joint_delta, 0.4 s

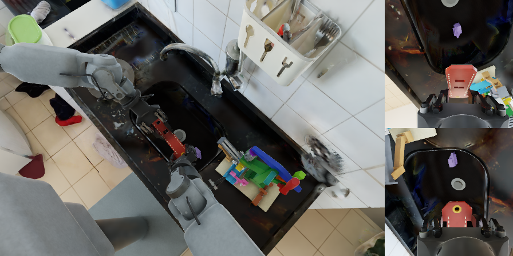R joints 53 54 -111 123 -102 17 -12, 400 21 290, 32 52 -79, -95 14 -29, 56. L joints -4 -21 52 -113 154 -9 -46, 400 83 321, 13 -68 -73, 94 -14 30, 39. Camera 293 -157 1080, 23 25 -94, 73 -68 0

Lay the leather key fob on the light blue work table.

R499500500500500500500459 L500500501500500500500513
